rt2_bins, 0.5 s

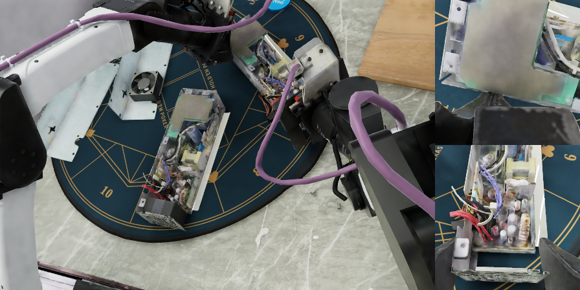R 417 -55 52, 71 67 -24, 69 -72 2, 67. L 521 95 47, 49 -34 -80, -58 -82 -1, 0. Camera 5 -206 701, 42 36 -83, 19 -93 -31

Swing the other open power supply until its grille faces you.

0 113 141 120 121 129 114 95 127 128 131 132 127 116 255
